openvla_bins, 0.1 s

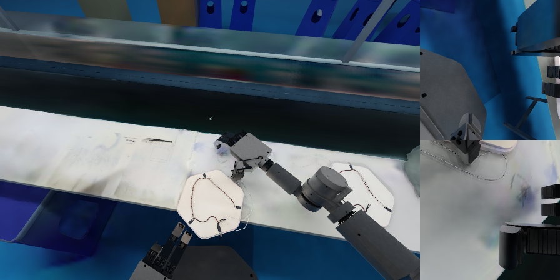R 89 82 665, -19 55 82, 17 84 -52, 122, tips -62 -29 152, -101 -167 146, -77 -188 143, -5 -90 65. L -112 383 528, 22 38 90, 4 -92 38, 124, tips -61 48 146, -91 186 128, -72 216 121, -11 105 32. Camera 623, 1 -56 -83

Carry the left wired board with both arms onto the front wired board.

127 129 127 128 128 128 255 129 128 128 128 128 128 128 128 128 128 128 128 130 127 128 128 128 128 245 128 128 128 128 128 128 128 128 128 128 128 128
